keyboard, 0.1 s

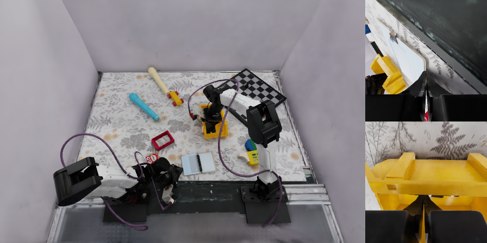R 153 920 551, -25 97 -7, -15 4 99, 0. L -13 942 306, 73 67 12, -66 74 -10, 0. Camera 953, 0 85 53, 100 1 0

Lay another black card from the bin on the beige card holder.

R> f1
